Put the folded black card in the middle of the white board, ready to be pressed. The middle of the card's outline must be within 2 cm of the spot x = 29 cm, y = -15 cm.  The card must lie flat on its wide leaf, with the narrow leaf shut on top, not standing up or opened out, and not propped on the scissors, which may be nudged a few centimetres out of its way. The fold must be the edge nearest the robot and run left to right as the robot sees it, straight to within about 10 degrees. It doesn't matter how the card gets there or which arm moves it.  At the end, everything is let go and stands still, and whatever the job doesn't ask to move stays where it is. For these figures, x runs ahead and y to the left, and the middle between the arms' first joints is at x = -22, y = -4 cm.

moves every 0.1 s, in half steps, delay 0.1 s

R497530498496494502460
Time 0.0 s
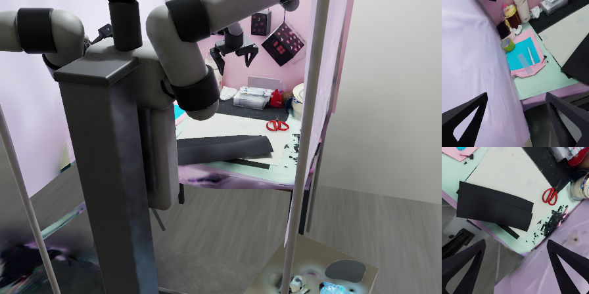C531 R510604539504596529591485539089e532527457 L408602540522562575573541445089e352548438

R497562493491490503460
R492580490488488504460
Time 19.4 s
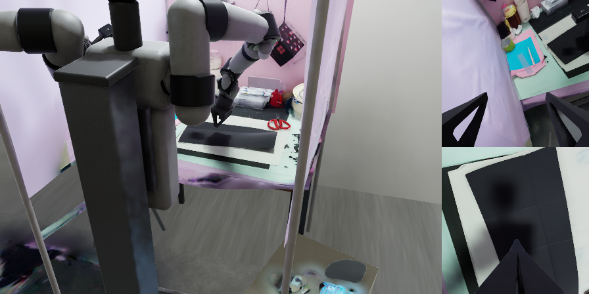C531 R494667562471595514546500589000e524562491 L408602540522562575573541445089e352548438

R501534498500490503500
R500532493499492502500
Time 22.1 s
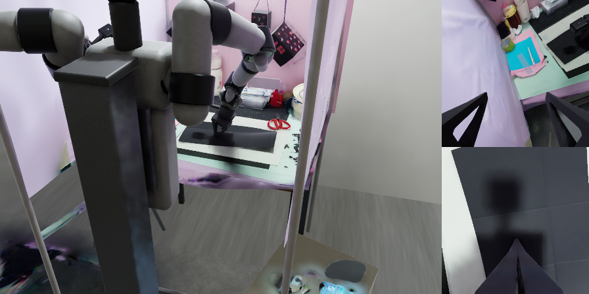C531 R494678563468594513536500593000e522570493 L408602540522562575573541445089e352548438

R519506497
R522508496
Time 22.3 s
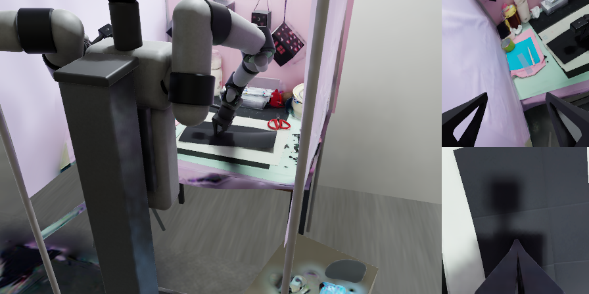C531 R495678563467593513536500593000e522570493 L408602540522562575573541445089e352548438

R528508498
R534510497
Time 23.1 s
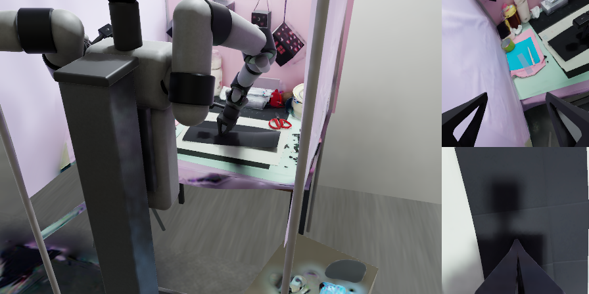C531 R499678564466593513535500594000e523571492 L408602540522562575573541445089e352548438

R519510491
R519512491
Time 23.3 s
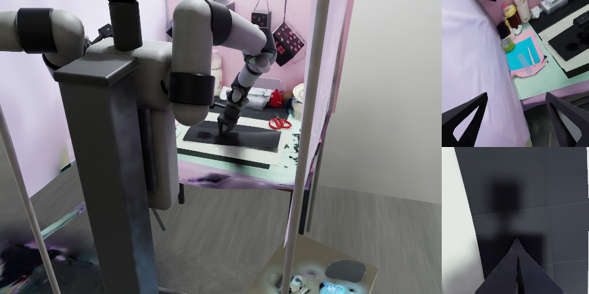C531 R499678564466593513535499594000e523570492 L408602540522562575573541445089e352548438

R500500500500500500500
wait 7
R504502498
hold
hold
R504462498
R502424497
R503394500500514497540
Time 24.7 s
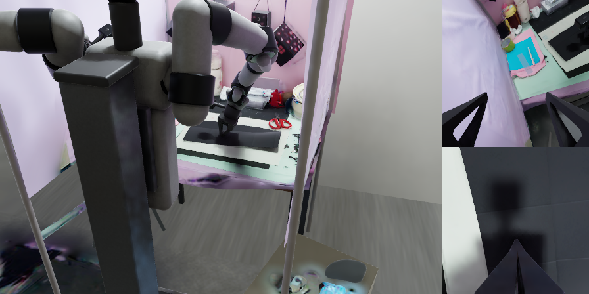C531 R500674561467594511535502594000e524566490 L408602540522562575573541445089e352548438

R502386504499528494540
R500394490499534492540
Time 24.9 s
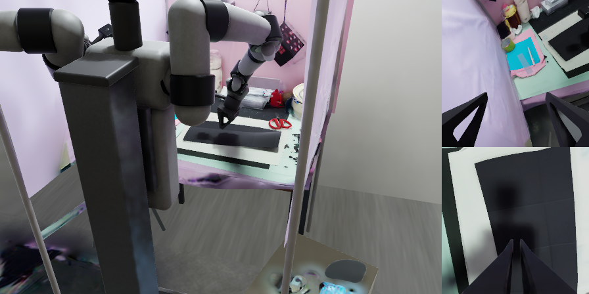C531 R500665561469594512542502591020e526560489 L408602540522562575573541445089e352548438

R502402480499534492540
R504410463497534493540
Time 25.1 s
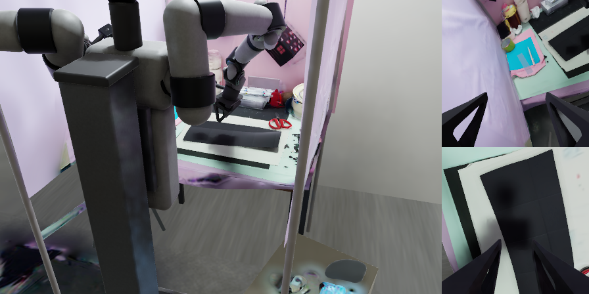C531 R500654558474596514556503583058e527551485 L408602540522562575573541445089e352548438

R506416453497534493532
R505448472501520496515
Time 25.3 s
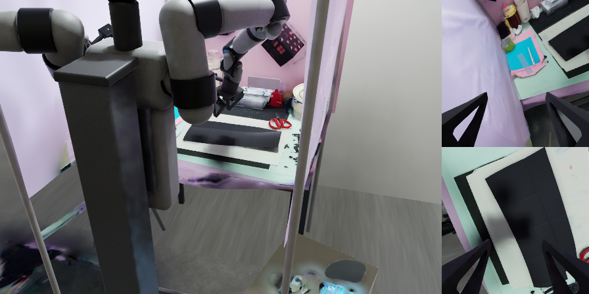C531 R500646552478597514566504575085e528545481 L408602540522562575573541445089e352548438

R502478497504504498505
R501494506
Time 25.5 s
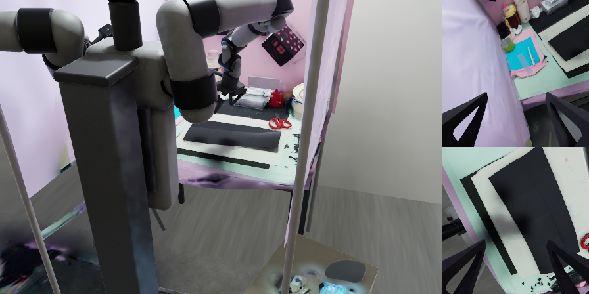C531 R501643551480597515567503574089e528543479 L408602540522562575573541445089e352548438

R498496506
R497496508
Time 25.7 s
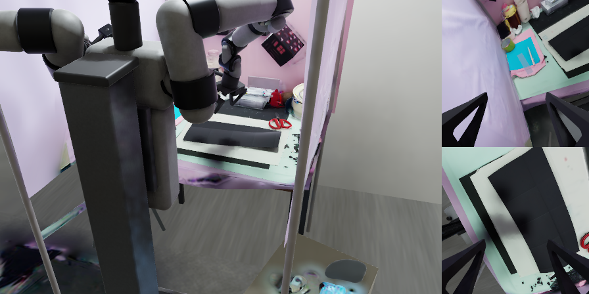C531 R501643551480597515567503574089e528543479 L408602540522562575573541445089e352548438

R495496507
R497496505
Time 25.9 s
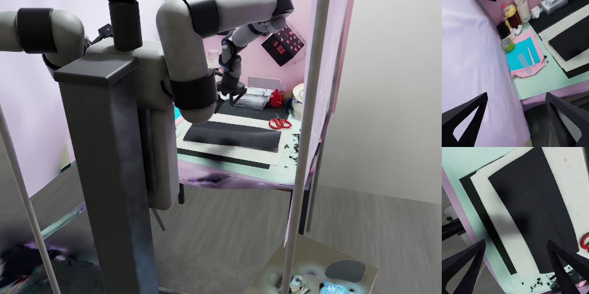C531 R501643551479597515567503574089e528543479 L408602540522562575573541445089e352548438

R498498503
hold
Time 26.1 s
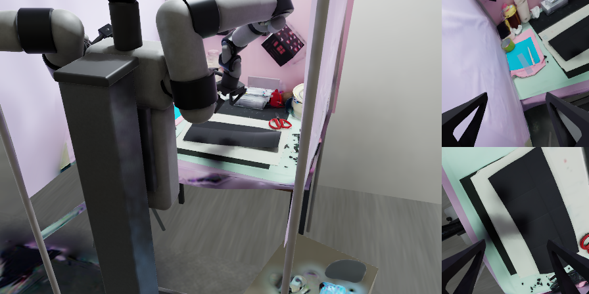C531 R501643551479597516567502574089e528543479 L408602540522562575573541445089e352548438

hold
hold
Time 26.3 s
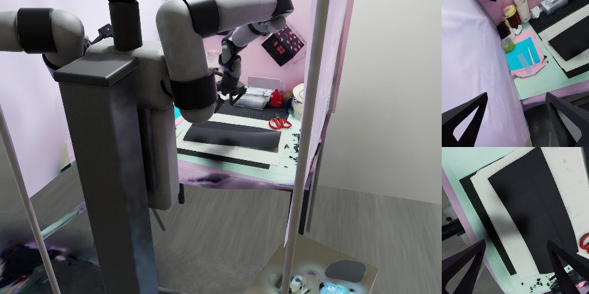C531 R501643551479597516567502574089e528543479 L408602540522562575573541445089e352548438

hold
hold
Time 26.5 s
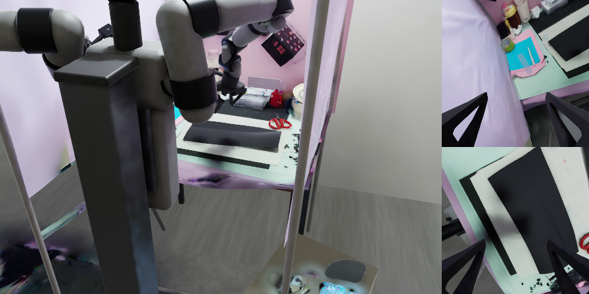C531 R501643551479597516567502574089e528543479 L408602540522562575573541445089e352548438

hold
hold
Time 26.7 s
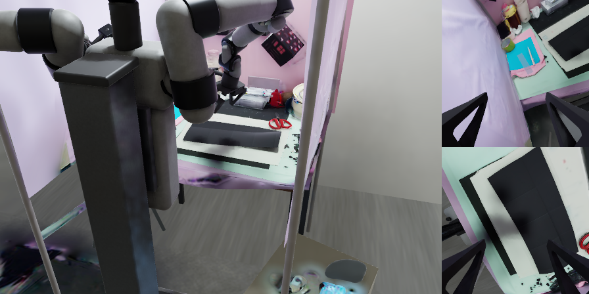C531 R501643551479597516567502574089e528542479 L408602540522562575573541445089e352548438

hold
hold
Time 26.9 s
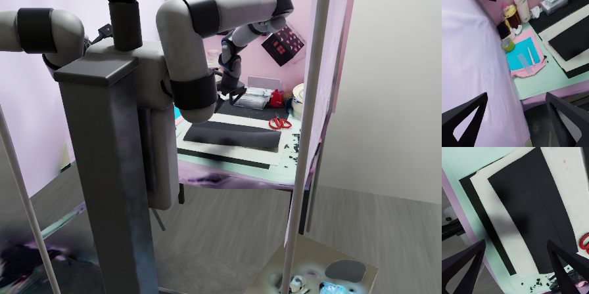C531 R501643551479597516567502574089e528542479 L408602540522562575573541445089e352548438

hold
hold
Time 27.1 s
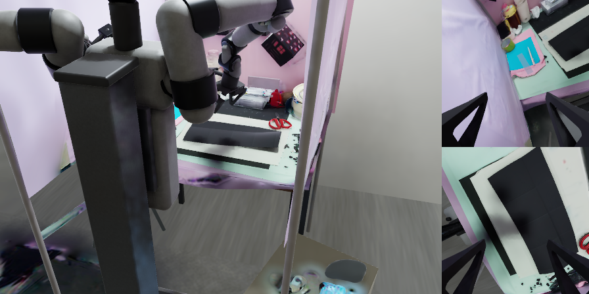C531 R501643551479597516567502574089e528542479 L408602540522562575573541445089e352548438

done
